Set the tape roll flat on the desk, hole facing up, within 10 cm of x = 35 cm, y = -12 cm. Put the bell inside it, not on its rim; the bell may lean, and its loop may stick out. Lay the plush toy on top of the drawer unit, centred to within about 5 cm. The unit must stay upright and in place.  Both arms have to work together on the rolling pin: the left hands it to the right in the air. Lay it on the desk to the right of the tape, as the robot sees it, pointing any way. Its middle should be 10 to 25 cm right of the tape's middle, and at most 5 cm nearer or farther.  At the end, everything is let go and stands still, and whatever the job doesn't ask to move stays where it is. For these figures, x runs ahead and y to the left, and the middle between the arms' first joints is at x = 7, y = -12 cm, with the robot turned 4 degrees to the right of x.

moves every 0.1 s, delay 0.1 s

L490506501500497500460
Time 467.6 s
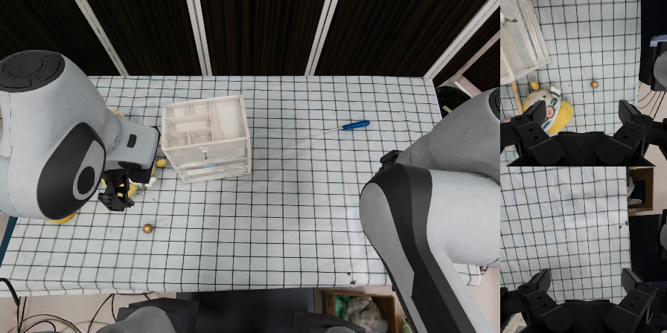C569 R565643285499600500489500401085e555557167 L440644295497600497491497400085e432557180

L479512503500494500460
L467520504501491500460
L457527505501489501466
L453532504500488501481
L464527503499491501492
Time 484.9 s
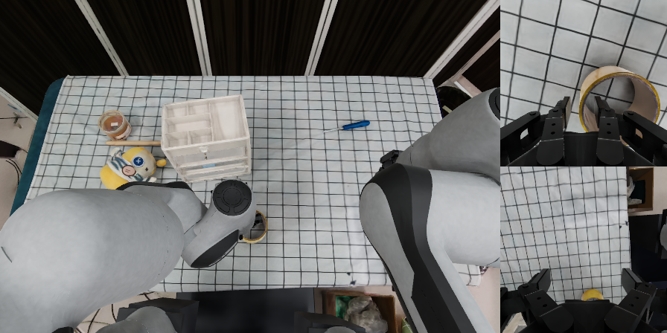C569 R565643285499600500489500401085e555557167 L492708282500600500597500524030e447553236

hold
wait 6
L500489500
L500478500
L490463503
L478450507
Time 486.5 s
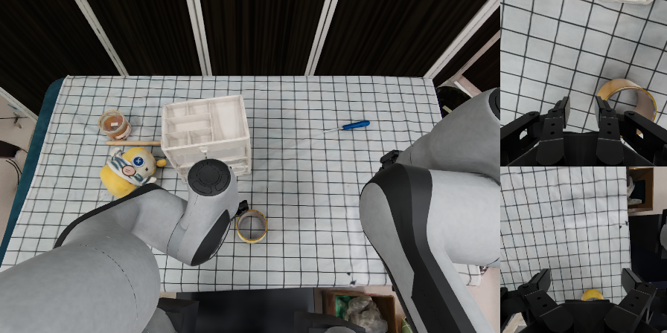C569 R565643285499600500489500401085e555557167 L479693288499600501597501525031e444550214

L450485500499490499528
L449487500499488499516
L450488500499487499500
L451488499500486498500
L451489498500486498500
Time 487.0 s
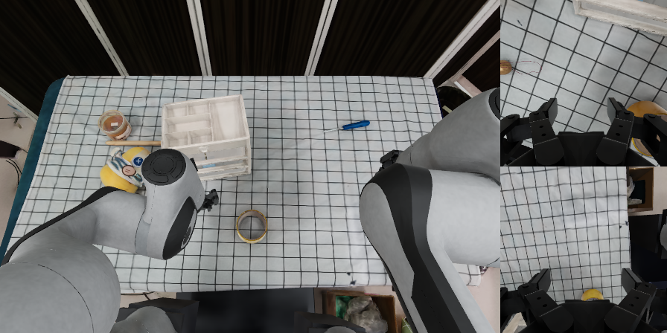C569 R565643285499600500489500401085e555557167 L463691291499600500592501540060e442549208

L450489498500486498500
L451489497500487499500
L452490500500487499500
L452490503499487499500
L453491505499488500500
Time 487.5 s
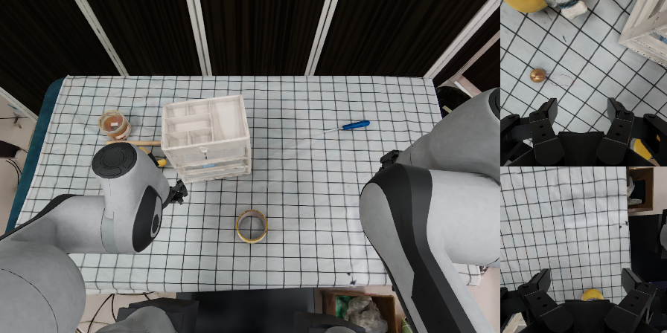C569 R565643285499600500489500401085e555557167 L444690293500600501581500558060e442550206

L458491514499488500500
L464491525499487499500
L470493532499487499500
L480497537497487498500
L489501537496489498500
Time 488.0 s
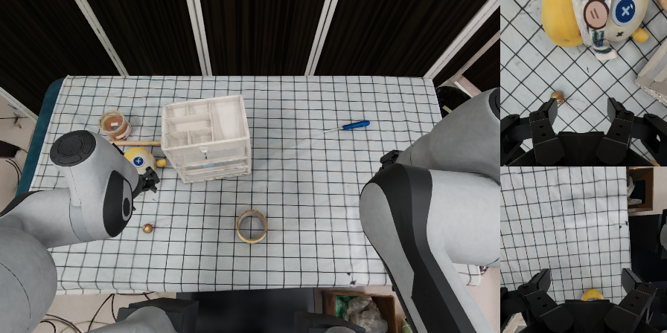C569 R565643285499600500489500401085e555557167 L428686301498600503568499573060e441549211

L496504534496490498500
L499504529496492498500
L501503523497494498500
L501501516497496499500
L501500513498497499500
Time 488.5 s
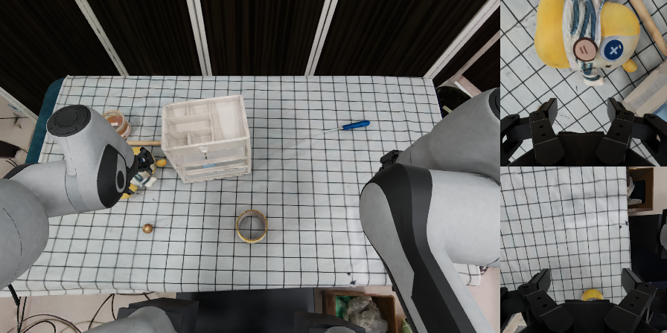C569 R565643285499600500489500401085e555557167 L426688312500600502560499580060e438549222

L501499511498497500500
L501498510498497500500
L501498511498497500500
L502499511498498500500
L502499510497498499500
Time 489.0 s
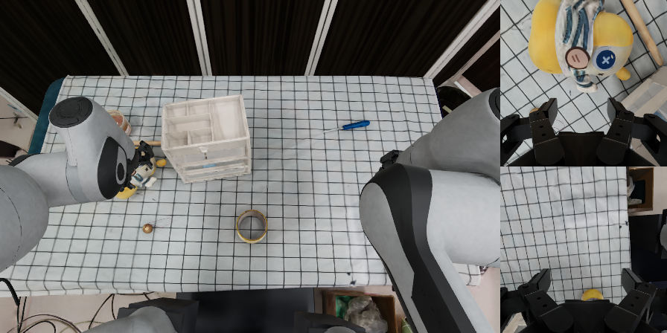C569 R565643285499600500489500401085e555557167 L425688316499600502556498583060e436550226

L502499507497499499500
L501499504
L501499502
L501498501
L501498500
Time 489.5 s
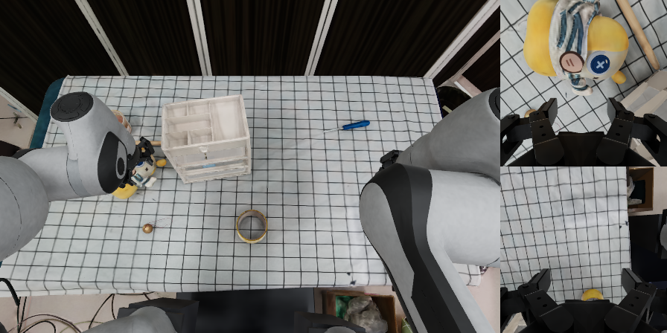C569 R565643285499600500489500401085e555557167 L425688317500600502555498583060e435550228

L501498500
L501498501
hold
hold
hold
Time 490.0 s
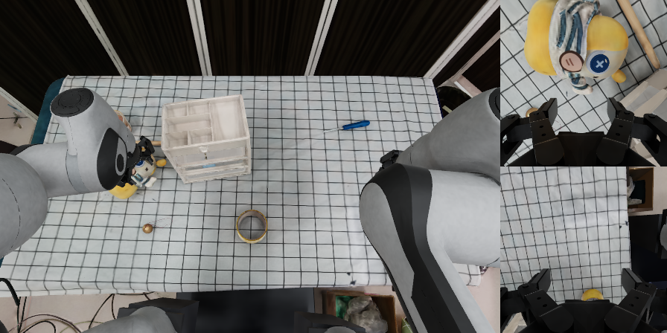C569 R565643285499600500489500401085e555557167 L426687318500600500556500583060e435550228

hold
hold
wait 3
L500509500
L500519499501499500500
L500531500
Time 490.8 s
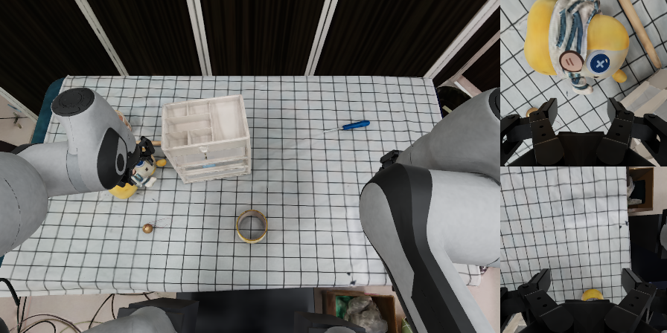C569 R565643285499600500489500401085e555557167 L426688317500600499556501583060e435550229

L500537500501498500500
L500535499
L501532499
L500526500
L499520501
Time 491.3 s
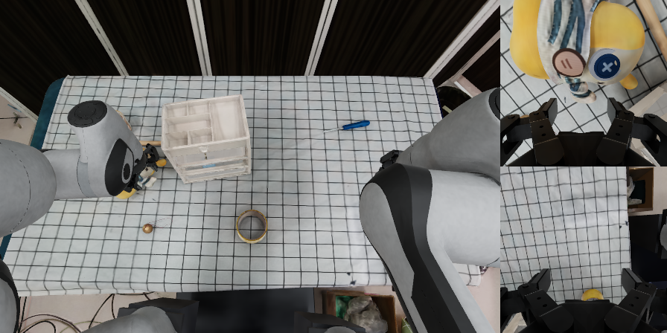C569 R565643285499600500489500401085e555557167 L426699317500600498554502584060e431553239

L498516502
L497513502
L497511502
L497511502
L498511503
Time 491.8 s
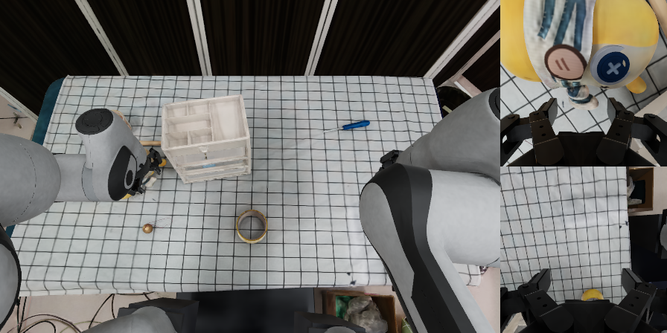C569 R565643285499600500489500401085e555557167 L426705317500600498554502584060e428555244

L498511503
L499508503
L499505503
L499502504
L499501504
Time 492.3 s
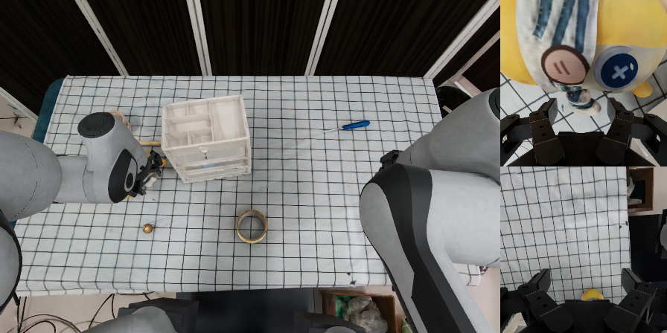C569 R565643285499600500489500401085e555557167 L426708316500600498554502584060e427556247

L499501503
L499501503
hold
hold
hold
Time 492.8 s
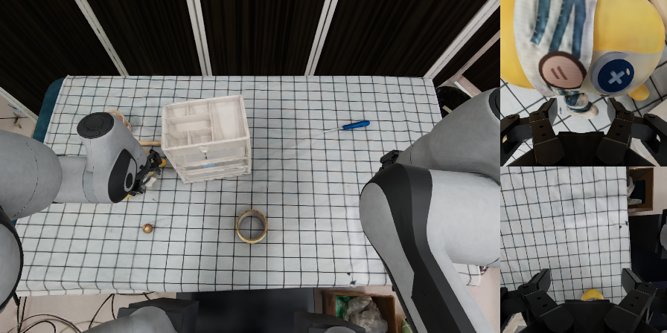C569 R565643285499600500489500401085e555557167 L425708318500600499554500584060e427556247

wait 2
L500499498
L500499498
L500499498
L500499498
L500499498500500500460
L500499498500500500460
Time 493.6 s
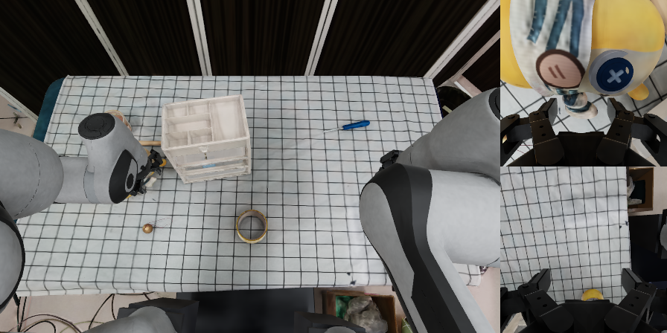C569 R565643285499600500489500401085e555557167 L426708318500600500554500584059e427556247

L500499499500500500460
L500499499500500500460
L499498500500500500466
L499498500500500500467
L499498500500500500469
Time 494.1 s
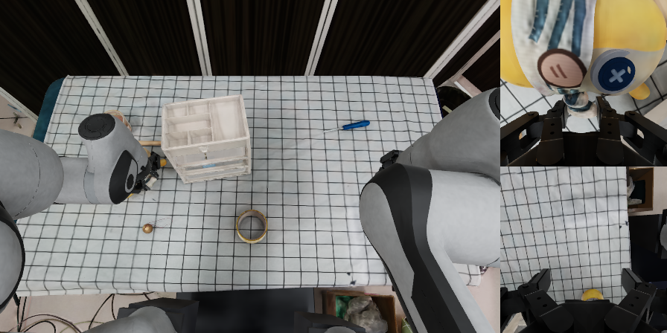C569 R565643285499600500489500401085e555557167 L426708317500600500554500584031e427556246

L499499500500500500469
L500499500500500500469
L500499500
L500499500
L500499499
L500499499
L500487500
L500475500
L501453500
L502435500
L503421500
L504414501
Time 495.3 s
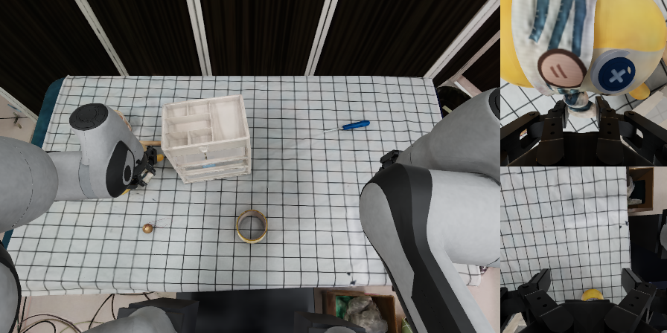C569 R565643285499600500489500401085e555557167 L425695318500600499553501585031e432552235

L505413502
L508416503
L510419504
L512421505500502497490
L519423507500502496490
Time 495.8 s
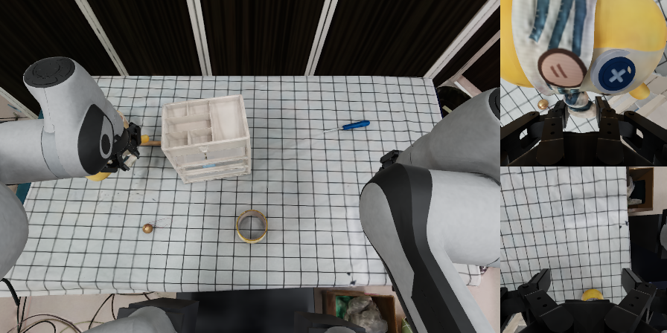C569 R565643285499600500489500401085e555557167 L425664319496600500553502585031e441549213

L525424508500502496490
L542435511499502496490
L556446513499501496490
L563466514499500496490
L565481513498499496490
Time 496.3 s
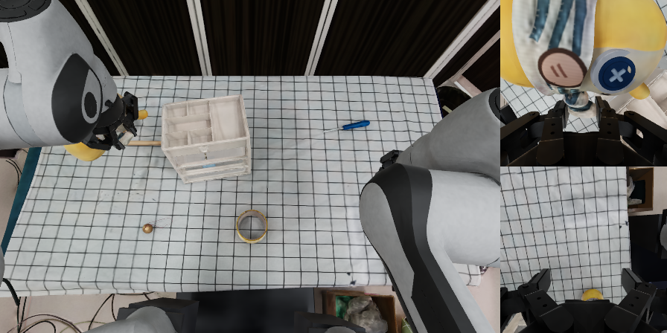C569 R565643285499600500489500401085e555557167 L434642321496600502554501584030e445550204

L561491512498499496490
L545496510497499495490
L544500512497499495490
L546502513496499495490
L554503515496499495490
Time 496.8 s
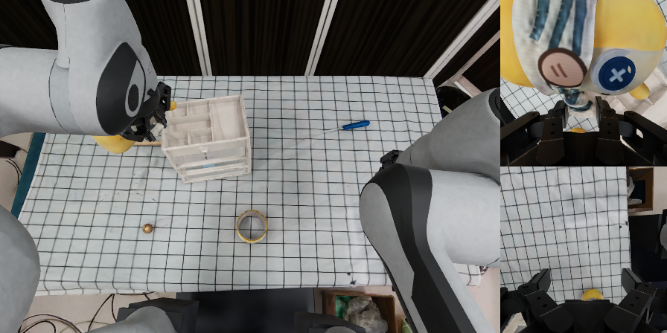C569 R565643285499600500489500401085e555557167 L450638323496600503553500585030e446550204

L547502514497500495490
L549504514497500495490
L550505515497500495490
L554507517497499495490
L546506516498500495490
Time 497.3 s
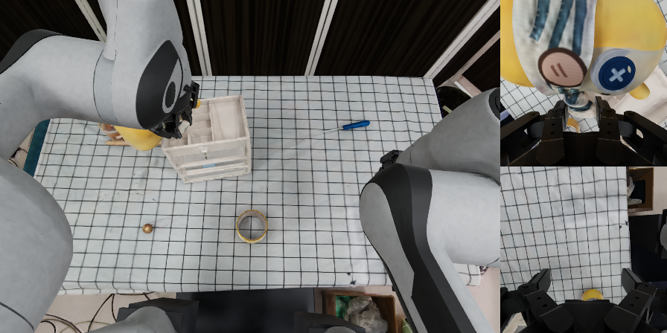C569 R565643285499600500489500401085e555557167 L466640326496600502552500585030e446550210

L544507516498500496490
L539507516498500496490
L536506516498500497490
L534505516499500497490
L530505515
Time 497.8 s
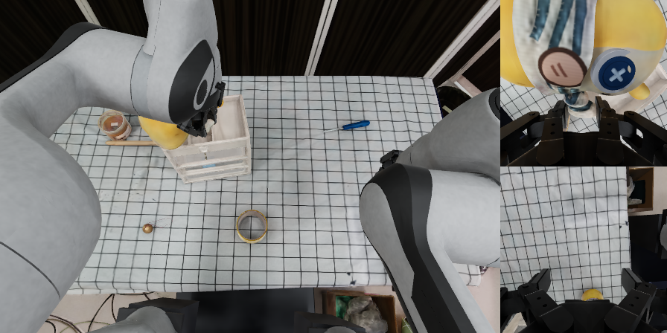C569 R565643285499600500489500401085e555557167 L477642328499600501551500586030e445550215

L523504514
L517506512
L513507511
L510509510
L510510509
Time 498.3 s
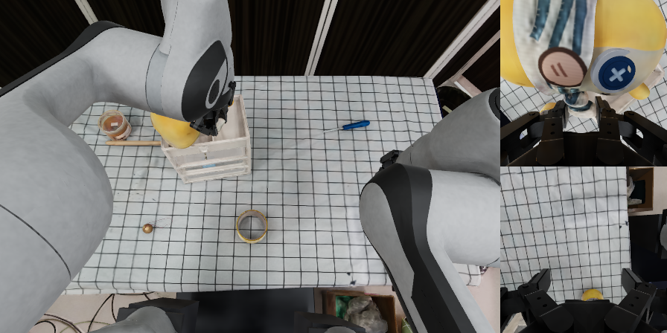C569 R565643285499600500489500401085e555557167 L482644330500600501551500586030e445550219

L510511508
L510511508
L509509507
L508507506
L507505506
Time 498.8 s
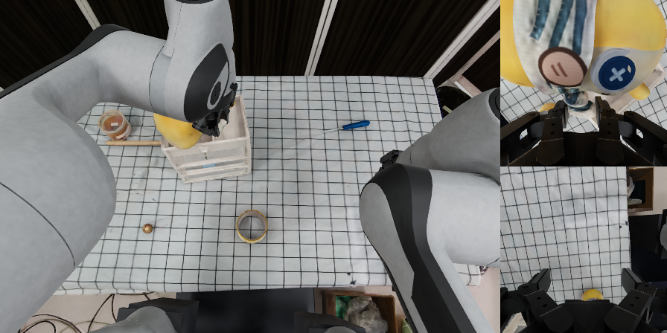C569 R565643285499600500489500401085e555557167 L483646330500600500551500586030e444550221

L507504505
L507504505
L507504505
L507504505
L506503505
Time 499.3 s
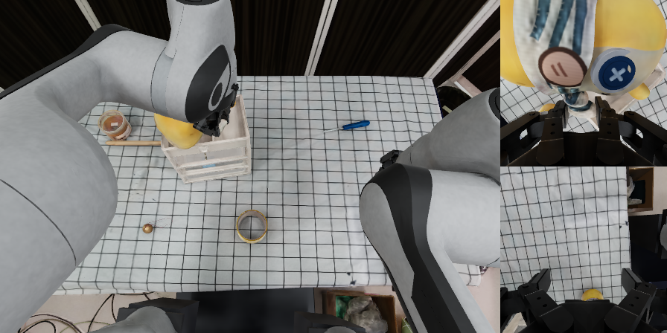C569 R565643285499600500489500401085e555557167 L483647331499600501551500586030e444550222

L505503505
L504502504
L503502502
L502502501
L501502500
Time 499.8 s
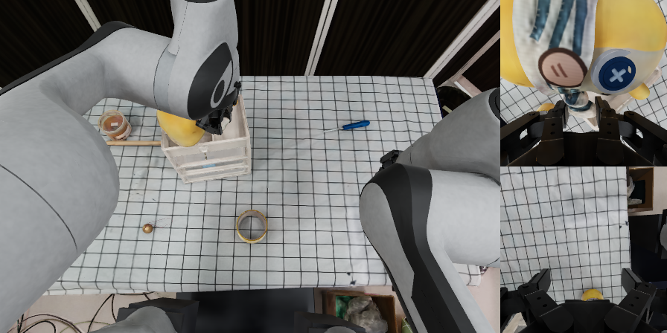C569 R565643285499600500489500401085e555557167 L484647332500600501552499586030e444550223

hold
hold
hold
hold
L500500499500500500522
L500500499500500500522
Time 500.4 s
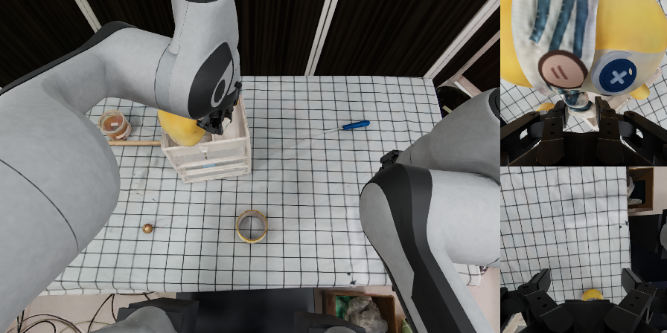C569 R565643285499600500489500401085e555557167 L484647332500600500552500586030e444550224

L499500499500500500523
L499500499500500500516
L497497498
L497495498
L497494498
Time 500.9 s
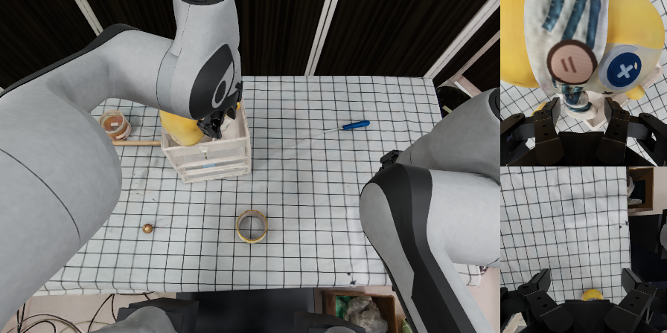C569 R565643285499600500489500401085e555557167 L485649332501600500552500585053e444550225

L497494498
L497494498
L497495498
L497496498
L497498498
L497488497
L497477497
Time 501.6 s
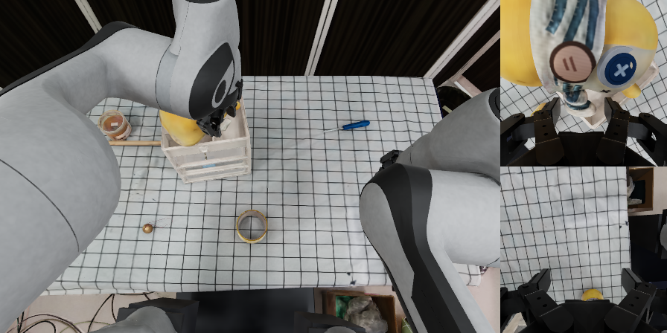C569 R565643285499600500489500401085e555557167 L485647333501600501552499585053e444550223

L497455498499498500500
L498436500499497500500
L487429505499495499500
L476430509499493498500
L465452514499492497485
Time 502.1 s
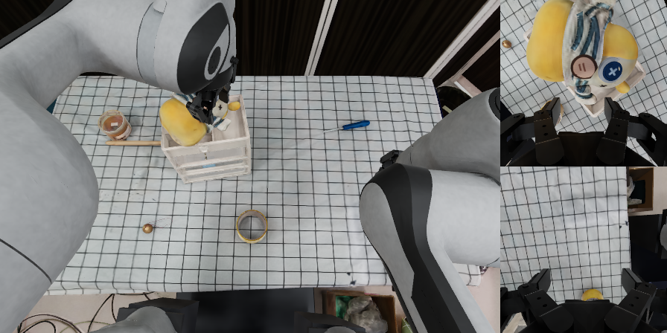C569 R565643285499600500489500401085e555557167 L481629332498600501549500587053e444550219

L460473516498493497485
L459490518497495497486
L471499513497498497500
L472503514497498497500
L470505516497498498500
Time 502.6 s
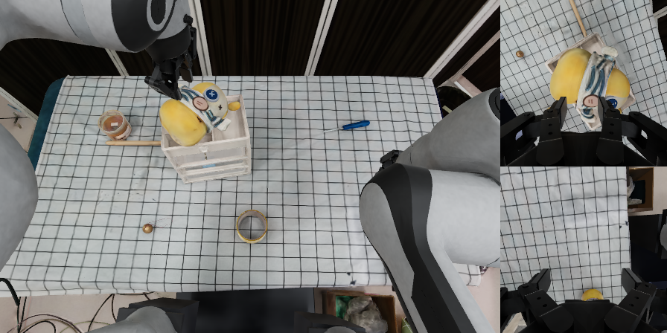C569 R565643285499600500489500401085e555557167 L464618337498600502539499592038e443549218

L464507519497498498500
L471507518498499498500
L469513520498499498500
L468518521498499499500
L464523523499499499500
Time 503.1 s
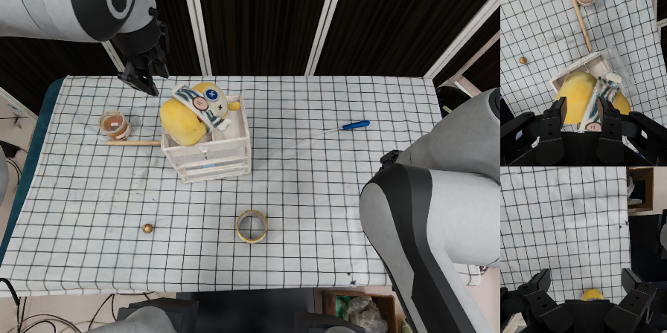C569 R565643285499600500489500401085e555557167 L452619340499600500533500594038e441549220

L471520522
L473527521500499499500
L474534520500499500500
L472540519500498500500
L478536515
